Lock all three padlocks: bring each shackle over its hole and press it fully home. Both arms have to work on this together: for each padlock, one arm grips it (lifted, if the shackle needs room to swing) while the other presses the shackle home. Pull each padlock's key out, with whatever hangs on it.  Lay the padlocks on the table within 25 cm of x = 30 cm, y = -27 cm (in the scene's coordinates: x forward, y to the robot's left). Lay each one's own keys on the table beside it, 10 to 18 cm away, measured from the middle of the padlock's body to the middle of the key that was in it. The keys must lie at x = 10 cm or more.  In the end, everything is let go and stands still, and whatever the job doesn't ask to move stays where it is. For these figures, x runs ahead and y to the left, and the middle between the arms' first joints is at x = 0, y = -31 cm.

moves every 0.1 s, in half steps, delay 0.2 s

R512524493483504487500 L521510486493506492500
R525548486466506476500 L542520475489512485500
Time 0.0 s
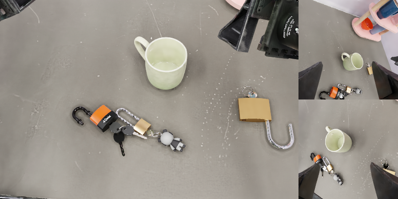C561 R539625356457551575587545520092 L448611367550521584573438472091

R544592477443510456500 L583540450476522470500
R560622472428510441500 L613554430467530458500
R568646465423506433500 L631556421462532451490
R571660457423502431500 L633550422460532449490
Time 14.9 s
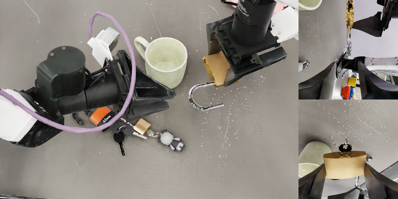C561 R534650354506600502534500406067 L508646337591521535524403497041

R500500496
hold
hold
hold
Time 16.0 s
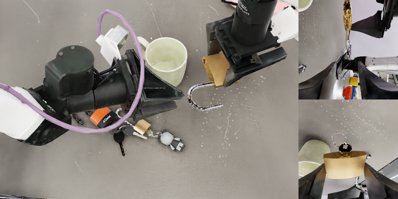C561 R534650353505600500534498406067 L513647336592522533525403495041

L549510513525500506500
L533510514551506516500
L511508515590514528485
L499510516617522538485
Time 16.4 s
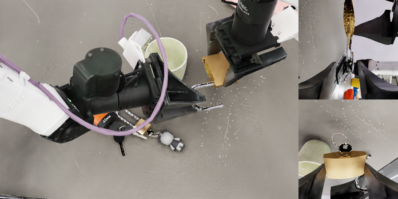C561 R534650353505600500534498406067 L522650336592524532528405489041

L489516517634526547484
L485516519642528552494
L483510521648528556500
L484502525650530556500
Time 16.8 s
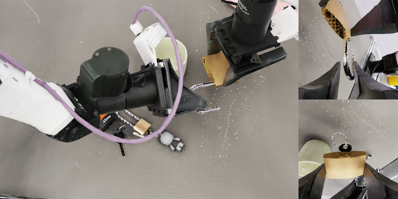C561 R534650353505600500534499406067 L522652338592522533538432438022

L482494527652530555500
L480492529652530555500
L480488531652528555500
L478484530652528555500
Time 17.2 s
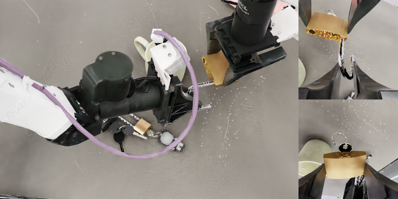C561 R534650354505600501534499406067 L521653341592522532534498406022

L480480525650528556500
R502500496 L477476522650528554500
R502502496 L481474517640526548500
R502502496 L483470515629524543500
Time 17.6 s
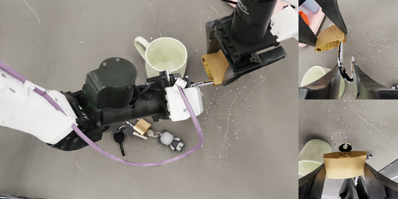C561 R533650354505600501534500406067 L520652344592523533510565425022

R504502498 L487470511615522538500
R504502498 L491470509605520533500
R504502498 L492474507580514522500
R504502498 L494478504559510514500
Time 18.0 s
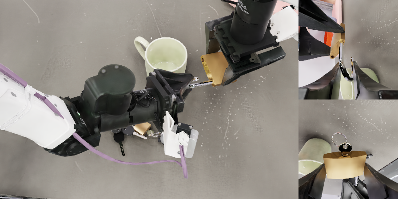C561 R533650354504600501534500406067 L519650345591524533485594471022

R504502498 L494480502536506505500
R504502498 L494482500522502500500
R504502498 L494484500512500497479
L492486501508500495479
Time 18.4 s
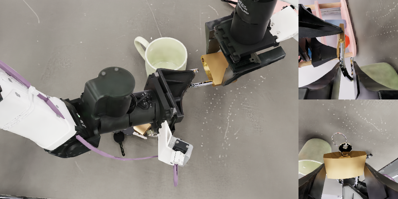C561 R533650354504600501534499406067 L519649346591525533476597493022

L494486500506500496486
L492498499500498498494
L492498499500498498494
L492498499500498498494
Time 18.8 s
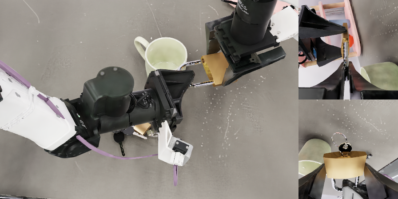C561 R533650354505600501534499406067 L519647346592522533478597496007

L492498501
L496498500
L500500502
L504500504
